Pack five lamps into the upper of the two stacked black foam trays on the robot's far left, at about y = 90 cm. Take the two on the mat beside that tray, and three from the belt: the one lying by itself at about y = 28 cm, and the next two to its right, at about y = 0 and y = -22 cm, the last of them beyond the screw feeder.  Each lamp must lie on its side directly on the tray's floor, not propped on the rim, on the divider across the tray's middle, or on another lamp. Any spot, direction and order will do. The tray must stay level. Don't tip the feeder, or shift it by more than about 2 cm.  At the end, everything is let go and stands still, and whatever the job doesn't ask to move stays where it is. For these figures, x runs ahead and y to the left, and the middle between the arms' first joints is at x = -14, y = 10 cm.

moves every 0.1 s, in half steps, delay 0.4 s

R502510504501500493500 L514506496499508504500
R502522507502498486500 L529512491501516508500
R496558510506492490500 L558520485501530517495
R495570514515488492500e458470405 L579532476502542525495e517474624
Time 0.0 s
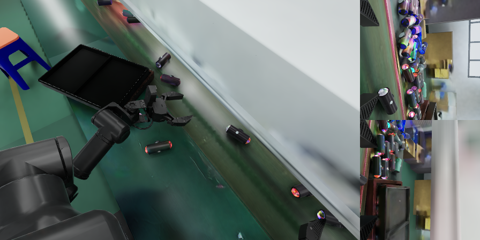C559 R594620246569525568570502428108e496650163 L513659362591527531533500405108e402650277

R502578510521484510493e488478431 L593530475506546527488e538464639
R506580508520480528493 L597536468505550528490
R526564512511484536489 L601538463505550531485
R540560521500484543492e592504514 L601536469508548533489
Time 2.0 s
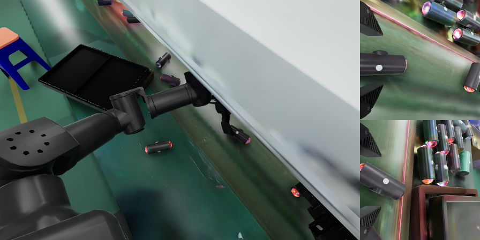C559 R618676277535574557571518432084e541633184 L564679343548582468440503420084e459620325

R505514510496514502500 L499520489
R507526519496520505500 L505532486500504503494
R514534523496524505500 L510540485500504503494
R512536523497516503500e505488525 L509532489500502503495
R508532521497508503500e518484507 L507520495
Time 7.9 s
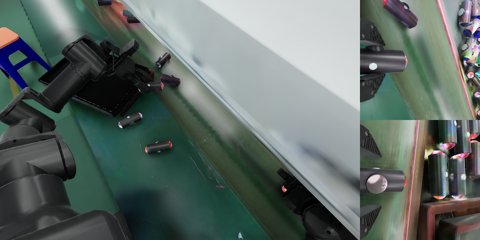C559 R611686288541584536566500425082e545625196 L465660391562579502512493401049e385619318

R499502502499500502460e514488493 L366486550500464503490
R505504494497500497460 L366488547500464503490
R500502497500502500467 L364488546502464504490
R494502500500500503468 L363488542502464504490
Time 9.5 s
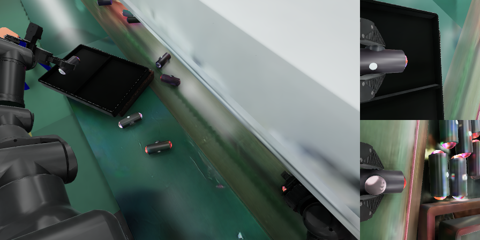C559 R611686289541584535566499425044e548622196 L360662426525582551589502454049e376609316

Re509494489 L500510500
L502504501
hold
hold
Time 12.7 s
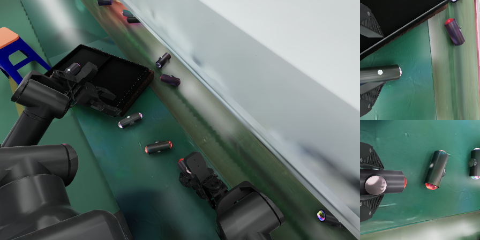C559 R501680297465583543576499565044e554616193 L437665361552582522542497409081e372630277

R493502505 L586536405492520493500
R493498502 L579530412494518495500
R493496502 L555518440497512497500e502502501
R493494502 L534510461497508497500e499498504
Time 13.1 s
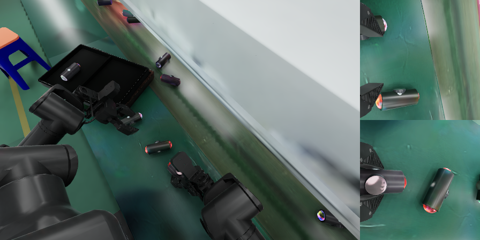C559 R496685298463584539571499570044e552615198 L457672341557582507525491404081e374632273

R495494503 L512506484
R495494503 L502504494
R495496503
R496496502
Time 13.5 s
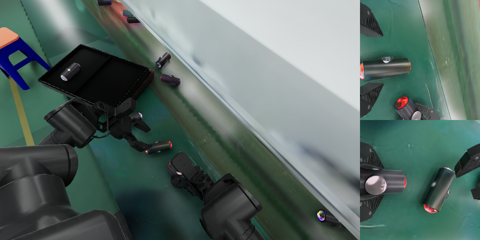C559 R496686297463584538571499570044e552616198 L469676329560580500517488402081e375633272

R496496502
hold
hold
hold
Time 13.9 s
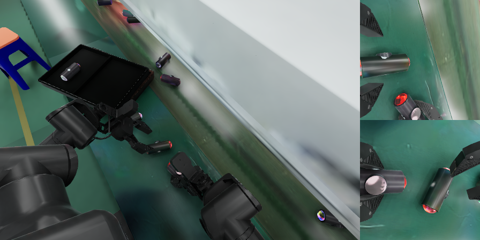C559 R496686298462584539571499571044e552616198 L470676328560580499515487402081e375633272

hold
R500500500499500502522 L507508495505496504500
R500500500499500502522 L512514492509490505500
R503488500500502500517 L523522486510488506500
R504476498500502500507 L529532485512486508500
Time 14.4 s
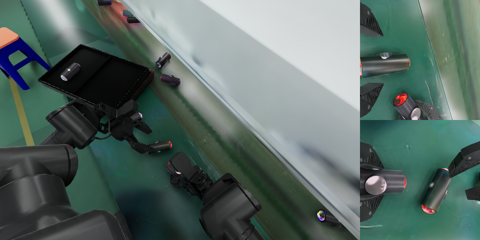C559 R495685298462584539571499571044e552616198 L470676328560580499515487402081e375633272

R520456496505508504500 L533530486509492505500
R536446492506516505500 L528528490504498501500
R543458490506518505500 L517522499
R532470491506516505500 L508516499502498501500
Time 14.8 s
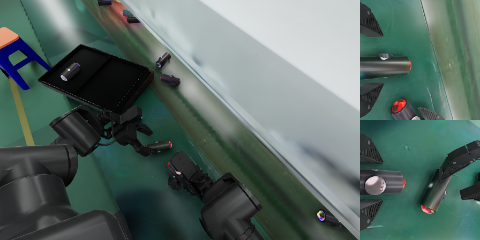C559 R495684298462584538571500571064e553616198 L472681328555583510524496403081e376635270

R521488492502510504500 L504506501502498501460
R507498495 L504502498500500500460e499498507
L502500501500500500460
L497500503500500500460
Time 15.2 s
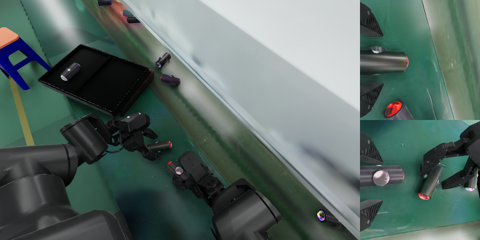C559 R502674296464581547578499562065e555615192 L476686327553583515526501404081e379637269

L497500503500498500462
L497500503500498500462
L499500502500500500462
hold
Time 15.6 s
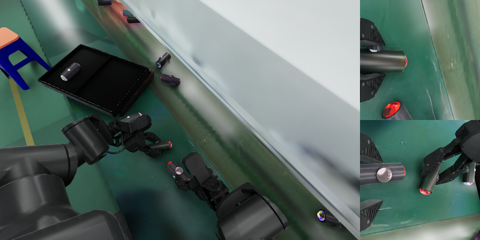C559 R503673296464580547579500561065e555616190 L477687326554583515526500403049e379637269

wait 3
R515502495502508501500 L497488503
R532502491503516503500 L498478506
R565504480502532504500 L488454529500500494490
R590506473500544506500 L479438551499502489490
R610508466499550507500 L458436591504500490490
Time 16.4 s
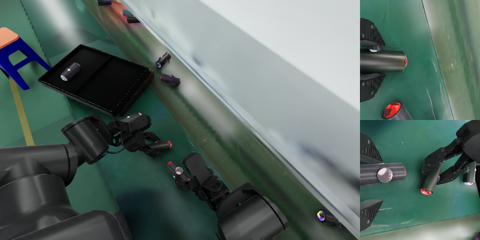C559 R503674296464580548580500560065e555616188 L476686327553583515527500404049e379637270

R615506465499552510500 L445442611502498491490
R621504465498554509505 L436448628503492497490
R622504466496554507505 L435452629503490500490
R622504466495554509507 L436454625503490500490
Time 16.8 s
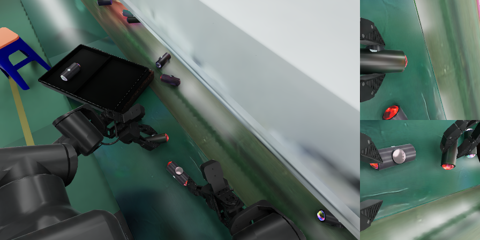C559 R518675292474579556592503539065e553621178 L473678333557581512525497403049e378636273

R625504466495554509505 L435458626502486501490
R625504466495554506506 L435462623500484503490
R622502466493554505500 L435462623500484503490
R620502466493552508506 L432464621500484503490
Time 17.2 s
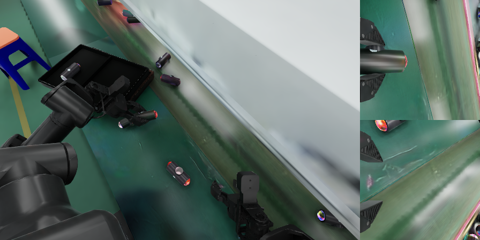C559 R545675284495579561599510496070e549626167 L458667360558580516530497405049e376631287

R621502468493552508505 L430464620500484503490
R622502466493554508505 L427468617500484503490
R618500468495554506500 L424470617502486501490
R618496468495554506500 L420478616502486501490
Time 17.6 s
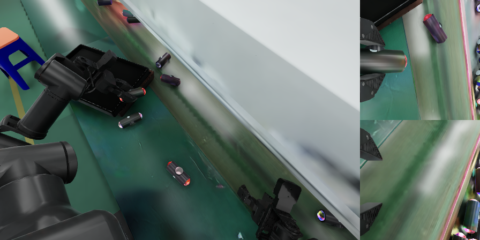C559 R571676276514582555590513458076e547628166 L444660386553582522541498409049e376625301

R614498467495554506500 L417486613500486503490
R612496465496554507500 L422512605499488502490
R610496466496554507500 L428534594499490502490
R608496464496556507500e509484556 L445558566496492502490
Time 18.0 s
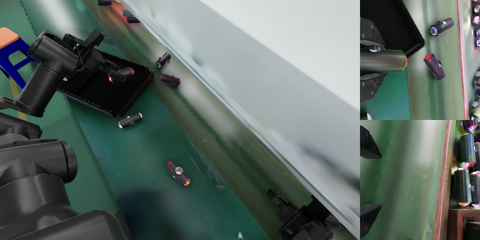C559 R596678268529586542566513426080e547628171 L429654410549582528550500413049e378616314

R604496466498556506500e513478562 L462566547497494500490
R593494472499552507500 L482560524
R587492473499548507500 L492550509
R563490483499534504500 L502530504
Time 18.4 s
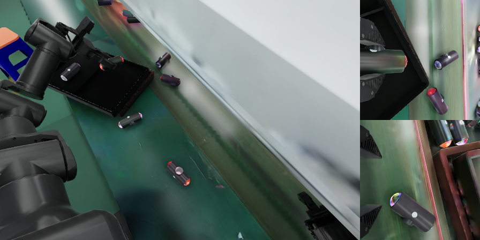C559 R619678260539589524531512406080e549625180 L414659429546583531555501417049e384608324

R539492492499522502500 L503516503
R518494500500510500500 L504504501
R506494502 L504498501
R502496504 L504498501
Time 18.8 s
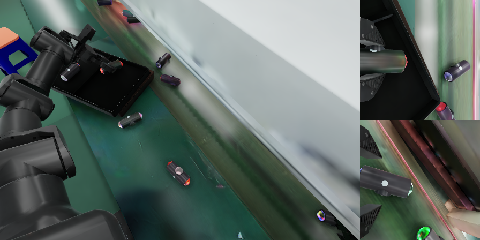C559 R635678254540591511500512401080e552620189 L411669432545583531557500418049e388606328

R500496503 L504498501
R500496503 L504498501
R500496503 L504498501
R500498503
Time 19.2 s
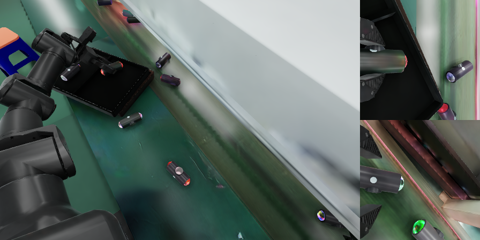C559 R638678253540591507493511401080e553617192 L411671432545583531557500418049e389607329

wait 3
R499502502500508497500 L500498500500500500517
R495508503498516496500 L500498500500500500517
R490524505495522493500 L500488500500500500515
R492532503494526492500 L500478497499500502507
R495538506495516493500 L512454484500506503500
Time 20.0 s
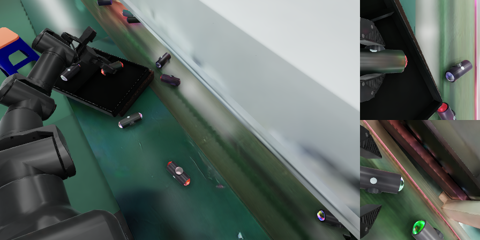C559 R639677253542591506491511401080e553618193 L412671432546583531557500418049e389607329

R502542501495508496500 L522436472500510503500
R505536494 L544440443500520503500
R504522498 L560452419499528504500
R503508500 L576480401499532504500
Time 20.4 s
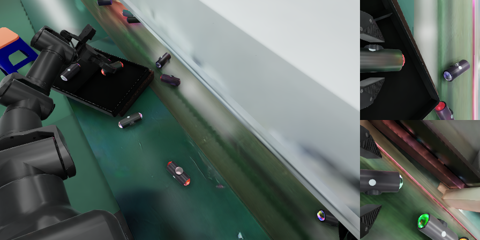C559 R639680254547588498477510403080e550620196 L413667432546583531556500417064e387606328

Re509494492 L582500397497532503500
R500502500500500500460e509494489 L582520388495534503506
R505502491497500497460 L580526390496534505506
R502502494498502499460 L580532384495534506507
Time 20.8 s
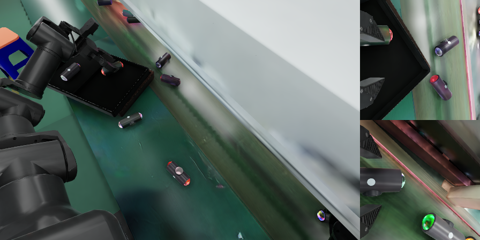C559 R640686254548588495475509404080e549620199 L423656419548584523542501409064e381608322

R501504496500500500460 L579532383496534505500
R498504496499500502464 L575532380496534505506
R498504496499500502464 L574532379495534503500
R500504497500500500464 L573530380496534505506
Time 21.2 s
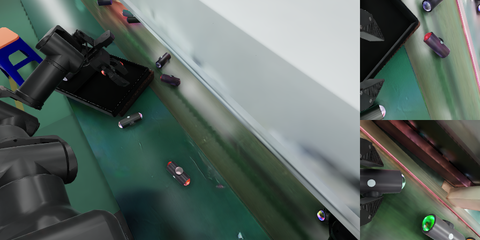C559 R640686254549587495475509404050e550619198 L440659397550586509520499402069e377613315

L568532379497534503500
Re508494491 L567530378497534503505
Re509492492 L567530375497534503500
L565528374500534503500
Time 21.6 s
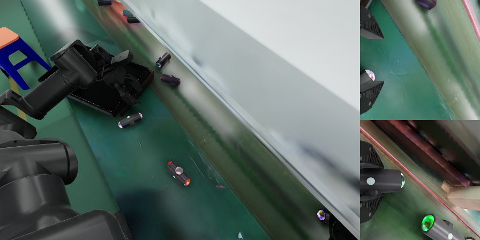C559 R640686254549587496475509404047e550619198 L458665370548588493492497400076e376615311

L564526372500534500500
L561524373501534498500
L558524373501534498500
L558522370501534498500
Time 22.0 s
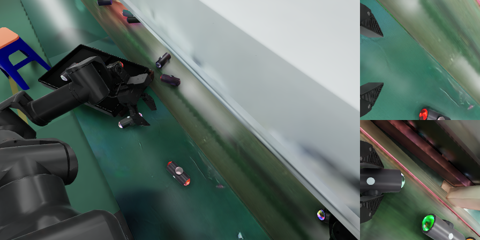C559 R640686254549587496474510404047e551618197 L470670349544588483471496404080e376616311

L558520373503534497500
L554516383503532497500
L548514396501528498500
L535510430500520500500
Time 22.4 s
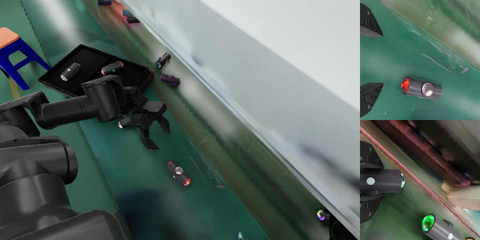C559 R640686254549587496475510404047e551618197 L485676320539588474447498415080e381617316

Re508492494 L521504457500512500500
Re508492494 L510502485
L502500494
hold
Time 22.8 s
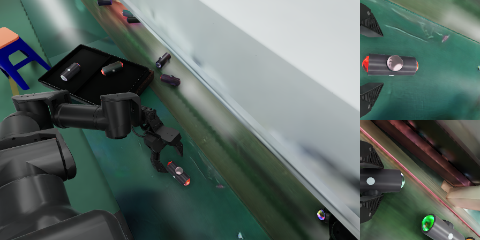C559 R640686254549587496475510404047e551618196 L494678300535588467432500427080e389618322

hold
hold
hold
hold
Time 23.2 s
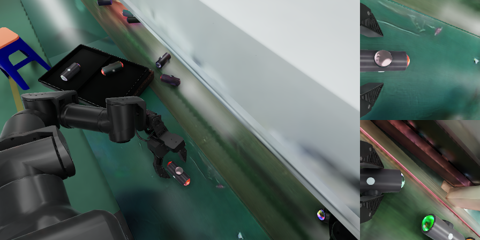C559 R640686254549587496475510404047e552617196 L495679298534588467430500428080e392619323

hold
L503510497
L505520494
L508530488
L512536486
L511530488
L506520490
L504510495500500500460
L503504497500500500460
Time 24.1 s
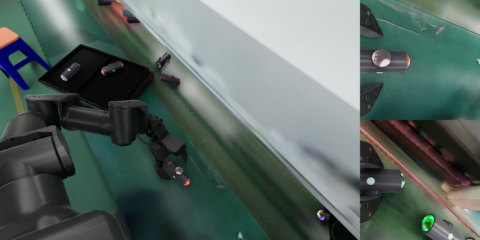C559 R640686254549587496475510404047e552617196 L497684297534588468430501428080e393621323

L503500500500500500460
L502500501500500500460
L502500501500500500467
L500500500500500500467
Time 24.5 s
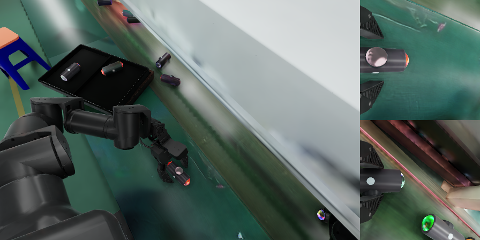C559 R640686254549587496475510404047e552617196 L498687296534588468430500428065e394622322

L500500500500500500467
hold
hold
hold
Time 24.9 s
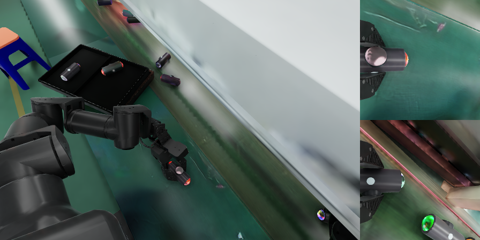C559 R640686254549587496475510404047e552618195 L498687296534588468430500428044e394623322

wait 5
R496490499 L499488502
R493478502500496500490 L497478503
R479458518504482495490 L484456521498494499490
R464444529507472492490 L469442539497486500490
R439452545505458491490 L447440570499478502490
R423464555504450493490 L432444587499472502490
R411478560501446493490 L420456600499468502490
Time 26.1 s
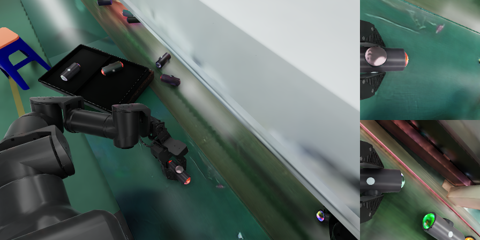C559 R638684254548587497477509403047e552619193 L497684296534588467431500428044e393621322

R409486561499446492490 L418464601497466503490
R402492561499446492490 L412470607499464504490
R398494559500448494490 L412472607502464504490
R393496555498448496490 L411474605500462503490
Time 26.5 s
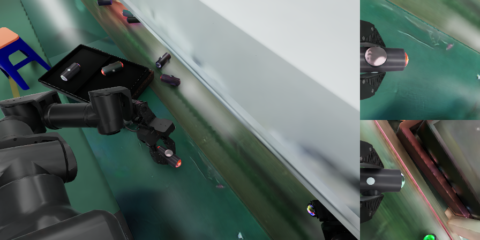C559 R625676263551585514508512401047e551623183 L486672310539588472444498417044e381616316

R392494551500448494490 L412474601502462501490
R387492547500448494490e490510496 L409476601502462501490
R384494542497450495490e489512504 L407476597502462501490
R380492544498452496490 L405476597503462500490
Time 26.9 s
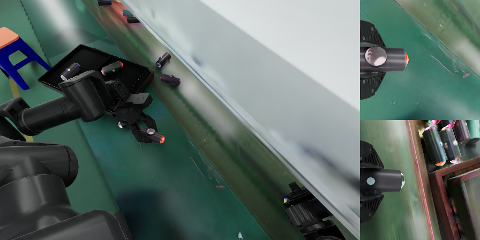C559 R605675275545583531545509411047e550625177 L468666331542589481466495406044e371615304

R380490544501450496490 L403476596503462500490
R378490542501450496490 L401476592503464500490
R378488537498450496490 L400476590503464497490
R376488535498450496490 L397478588504464498490
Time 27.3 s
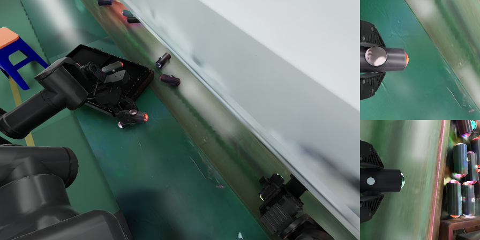C559 R578676284532583545577505436047e549626177 L447661354545589495496496400044e366615296

R378488534501450496490 L397476588504464498490
R376490530501450496490 L397482585504466498490
R376492527500448497490 L394490585503466500490e497482516
R375492524500448497490 L403510577503468500490e500488518
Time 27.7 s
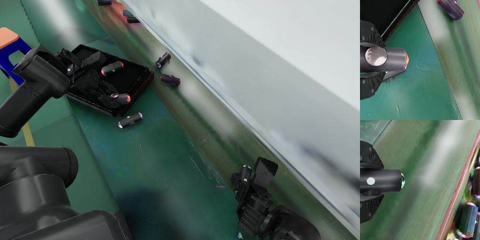C559 R556676290518584552593503463047e549626179 L429658370545589507519498402044e365614294

R379492520500450497490 L411530571503472500490
R376498517497448497490 L437546551500480500490
R381502515497448497490 L458554535500486500490
R398512517495454496490e509458563 L483548520498494499504
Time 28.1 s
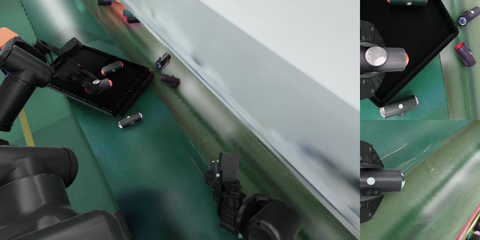C559 R528676295497584554600501503047e549624187 L405656389541588522545500411044e365613296

R413520514495460493490e506454563 L495542509
R450526512497472492490 L503528505
R472528508498484496490 L506516502
R490524505500494497490 L504506501
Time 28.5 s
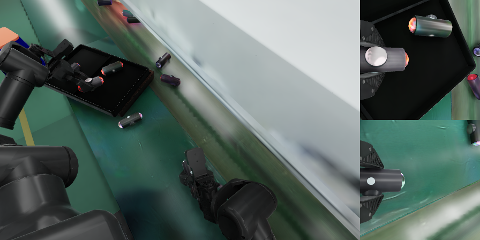C559 R503678297479586546593502538047e549620197 L394667397539588526555500417044e367614298

R495514503
R495504503 L504498501
R495498503 L504498501
R496496505e505490504 L504498501
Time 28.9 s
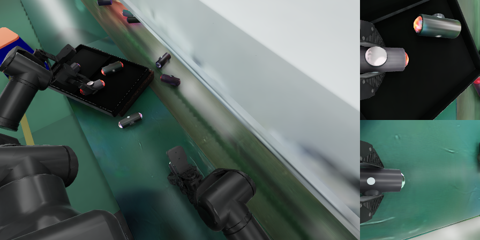C559 R496684298477588542587500549047e549616204 L394671398539589526555500417044e368615298

R497496503
R502494504
R502494504
R500496503
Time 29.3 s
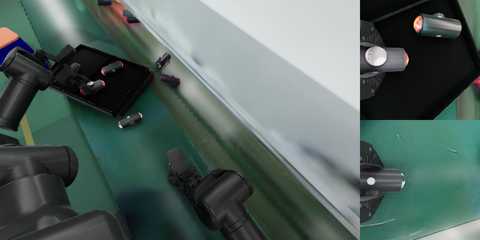C559 R495686298476588541587500550047e549616204 L394671398539588526555500417044e368616298

R499496502
hold
hold
hold
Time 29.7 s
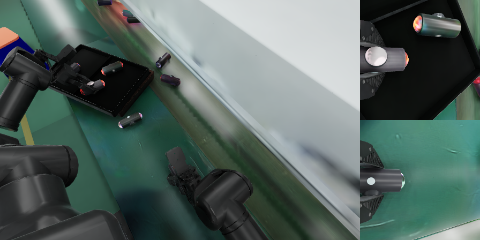C559 R496686299477588541587500550047e550615205 L395671398539588526555500417044e368616298

hold
hold
R500500500500500500519 L500498500500500500522
R500500500500500500519 L500498500500500500522
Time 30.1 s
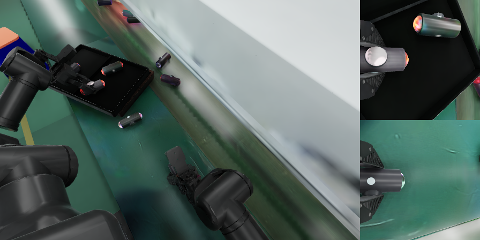C559 R496685299477588542587499550047e550615205 L395671398539588526555500417044e368616298

R500488500500500500517 L500488500502500501517
R501476498500500500507 L501478498502500501507
R516452490506502502500 L512454486503506500500
R530434478510506506500 L524436476504512501500
R566442452515514508500 L552440455507522501500
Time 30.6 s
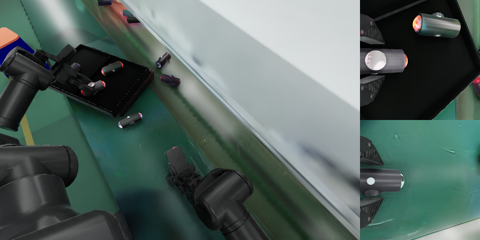C559 R495685299476588542587500550060e550615204 L395670398539588526555500417060e368615298

R589452434518518507500 L577454437507532501500
R605470416512524505500 L592484421504538498500
R609476415510528504500 L598504415503538497500
R609484417509530502500 L601524408500538497507
